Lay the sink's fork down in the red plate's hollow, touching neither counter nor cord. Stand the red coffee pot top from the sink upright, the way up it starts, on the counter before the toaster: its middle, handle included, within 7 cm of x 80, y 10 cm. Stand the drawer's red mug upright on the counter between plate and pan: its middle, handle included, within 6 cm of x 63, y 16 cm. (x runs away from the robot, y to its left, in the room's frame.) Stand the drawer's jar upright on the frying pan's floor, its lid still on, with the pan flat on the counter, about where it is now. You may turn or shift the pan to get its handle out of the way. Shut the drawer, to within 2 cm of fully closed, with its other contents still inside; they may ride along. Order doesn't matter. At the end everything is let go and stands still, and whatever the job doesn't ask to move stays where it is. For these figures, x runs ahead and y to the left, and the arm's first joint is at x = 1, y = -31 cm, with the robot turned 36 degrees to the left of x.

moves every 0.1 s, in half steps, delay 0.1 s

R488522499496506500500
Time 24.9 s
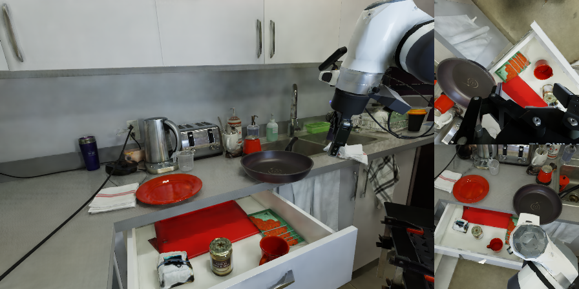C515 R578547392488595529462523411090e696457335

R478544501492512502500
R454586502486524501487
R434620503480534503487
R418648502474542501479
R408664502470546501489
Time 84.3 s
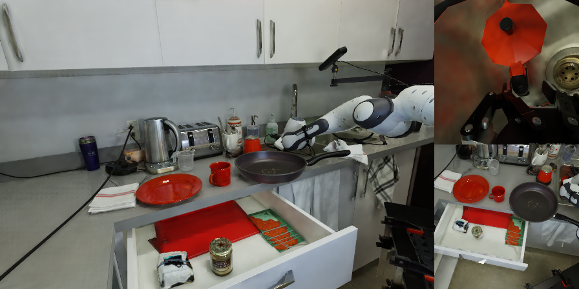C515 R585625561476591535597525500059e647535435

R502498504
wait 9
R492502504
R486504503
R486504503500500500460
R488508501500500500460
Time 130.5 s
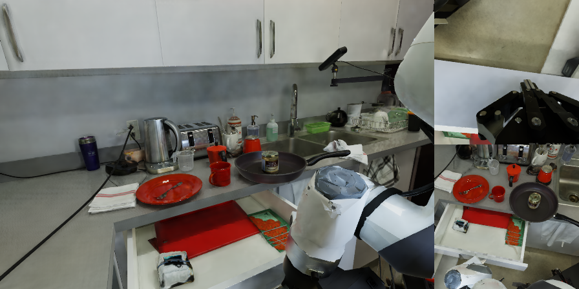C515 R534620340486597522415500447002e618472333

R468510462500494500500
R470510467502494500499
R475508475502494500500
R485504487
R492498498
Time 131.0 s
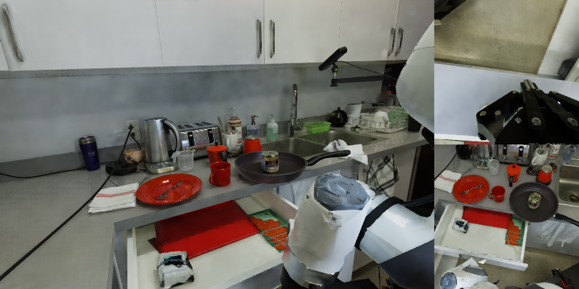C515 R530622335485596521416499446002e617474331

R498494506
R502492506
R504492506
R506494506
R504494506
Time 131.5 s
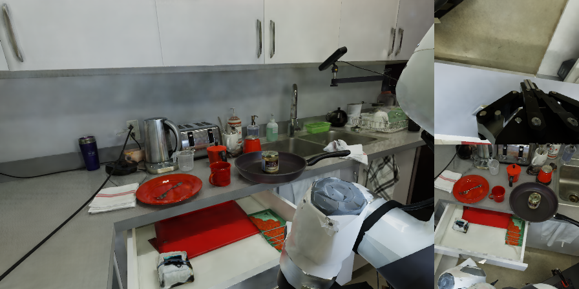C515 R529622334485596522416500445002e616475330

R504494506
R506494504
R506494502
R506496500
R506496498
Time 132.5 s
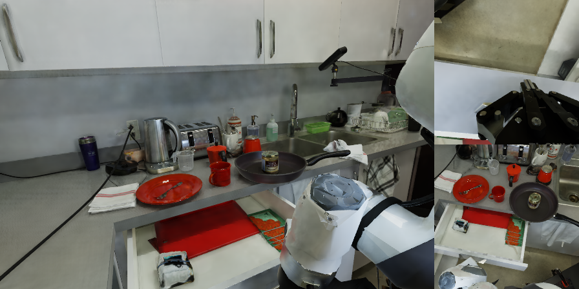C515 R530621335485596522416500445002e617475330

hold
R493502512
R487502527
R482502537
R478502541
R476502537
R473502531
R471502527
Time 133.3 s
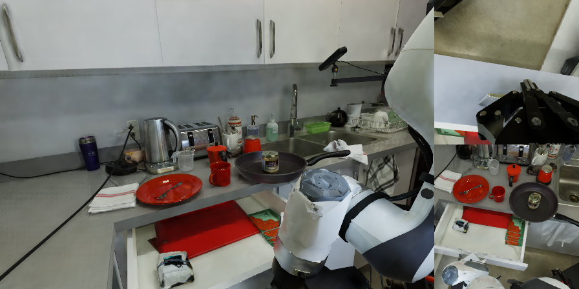C515 R529621342486596522416501445002e615475333

R471502527
R464502542
R457502560502500504499
R444500589506500506500
R430500617510502508500
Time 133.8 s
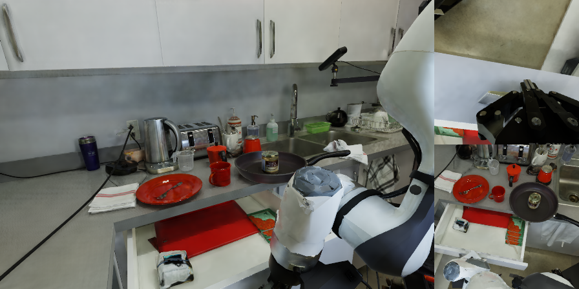C515 R528621344487597521417501444002e615475335

R419502644514502511500
R408502666515502513500
R403502680517500515500
R399502687519498515500
R399502691521498517500
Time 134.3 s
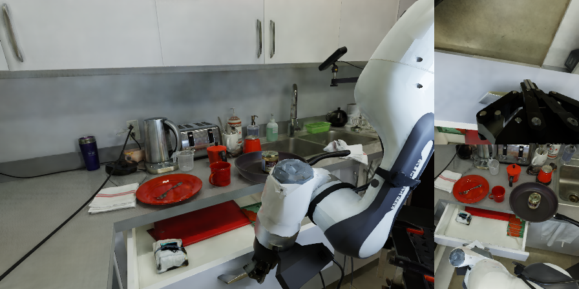C515 R521621360485596525416501446002e610478340

R399502689521498515500
R399502687521498515500
R401502686521498515500
R401502686521496515500
R401502684523496515500
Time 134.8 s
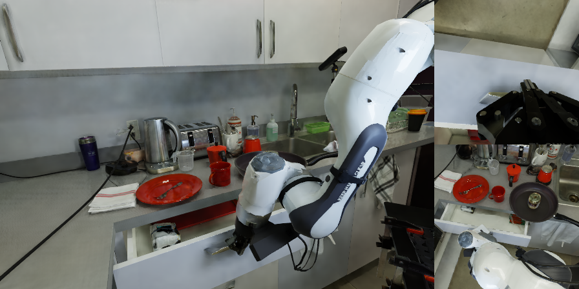C515 R511621382481593530416500447002e604483346

R406502676521496515500
R410502666521496515500
R419502646519494513500
R426502629520494511500
R435502607516494511500
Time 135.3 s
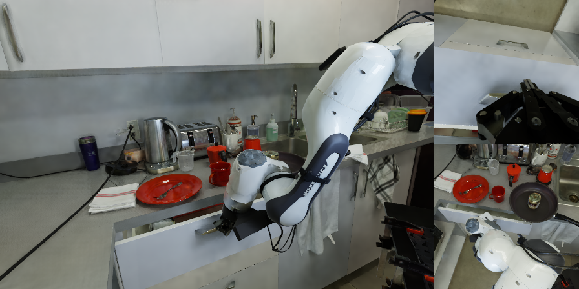C515 R501622405477590536415500447001e598491353

R442500591514494509500
R446500580512494509500
R448500576510496506500
R451500570508496506500
R453500568508496506500
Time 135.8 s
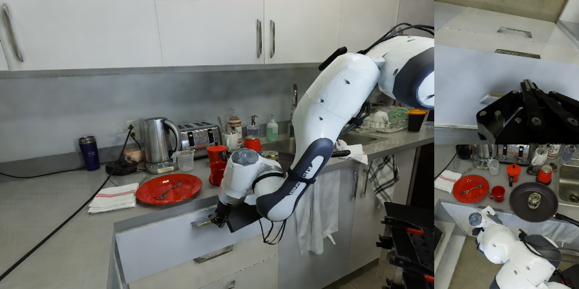C515 R496622416475589539416500446001e596495358

R457500556508496506500
R462500546508496504500
R466500536506496504500
R469500531506496504500
R471500527506496504500
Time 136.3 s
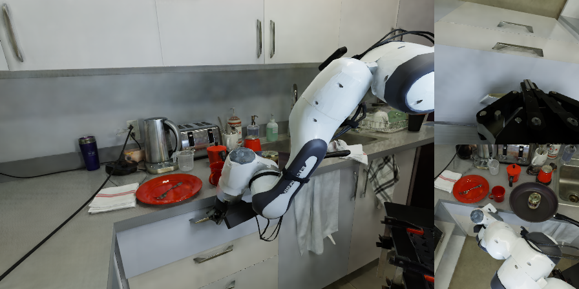C515 R494622421474588540416500446001e595498361

R471500527506496504500
R471500525506498504500
R475498521504498504500
R479494515
R483494511
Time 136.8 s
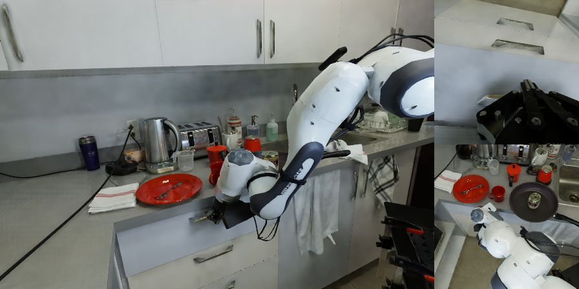C515 R492623423474587541416500446001e594500362

R486492507
R488492503
R490492500
R492492500
R494494500
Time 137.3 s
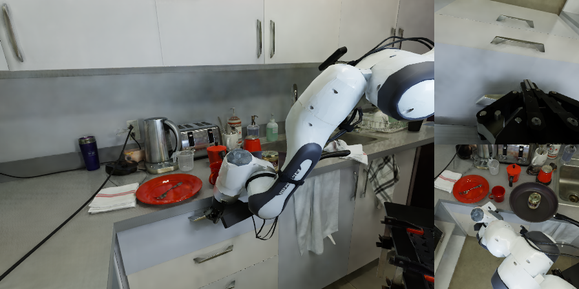C515 R491623425473587541416500445001e594501362

R496494500
R498496500
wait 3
R507492482
R516486465
R531468429496500498521
R551452400492502494521
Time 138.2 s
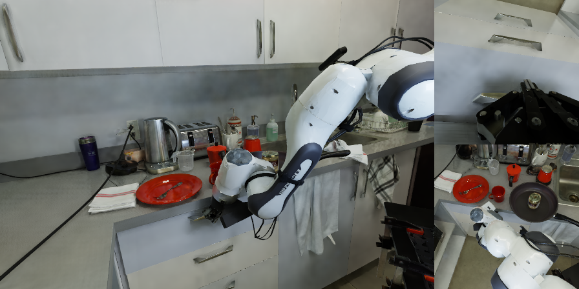C515 R490622424472587541417499444001e594501362

R570438383485504487540
R586434374479506481540
R596442384475508479540
R595454390475506479540
R589472406477504479540
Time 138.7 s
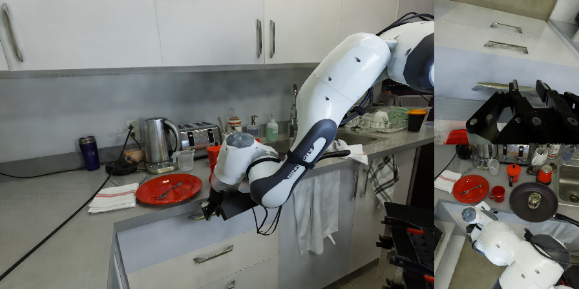C515 R491607410472589537417498444044e600488357

R582490418481502481540
R571508433483502483532
R563520445487502485523
R558526453489502487514
R554528457489502487505
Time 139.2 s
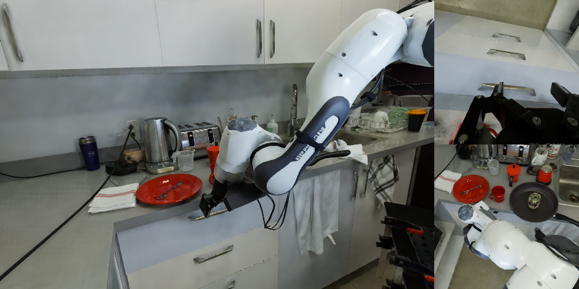C515 R495601405476591533417498444084e605481357

R552526456489502487500
R550524456489502487500
R544520462490502490500
R533512476494500494500
R521506489
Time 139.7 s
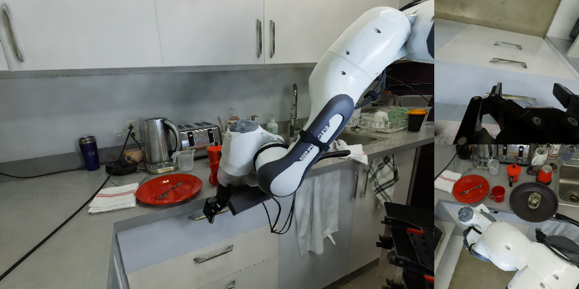C515 R499604401479593530417499445090e606480357

R512502499
hold
hold
R494502502
R494502502
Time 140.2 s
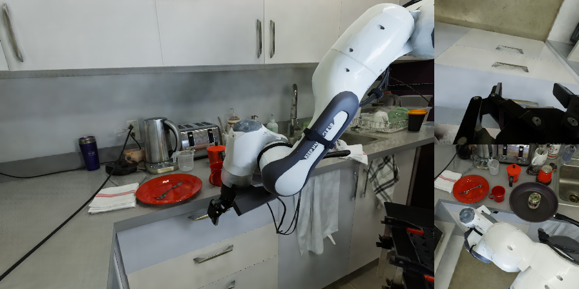C515 R502604399481594528417500445090e607478357

R494502502
R494502502
R494502502
R494502502
R494502502
R494502504
R494502504
R494502504
R494502504
R494502502
R494502502
R496502502
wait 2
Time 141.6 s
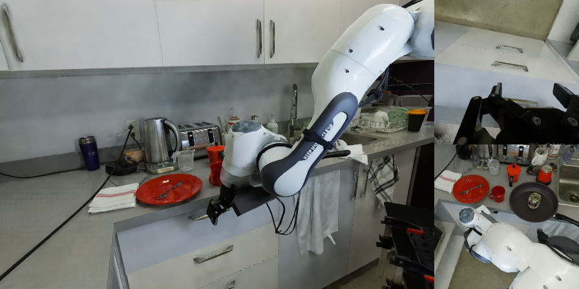C515 R502604399481594529417500445090e607478357

hold
hold
hold
hold
hold
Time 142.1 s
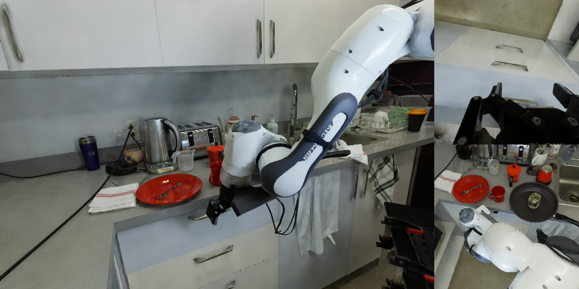C515 R501604399481594529417500444090e607479357

hold
hold
hold
hold
hold
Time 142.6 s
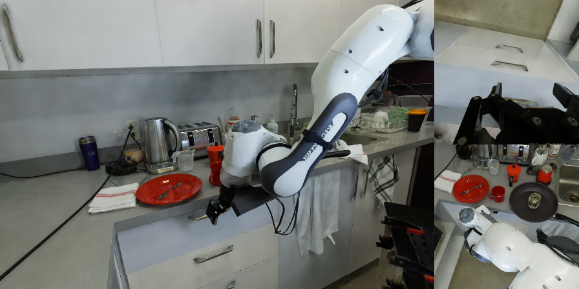C515 R501604399481594529417500444090e607479357

hold
hold
hold
hold
hold
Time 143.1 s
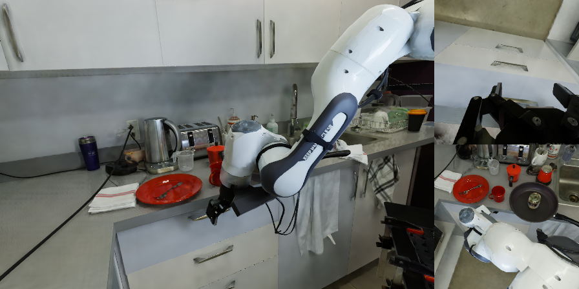C515 R501604399481594529417500444090e607479357

done
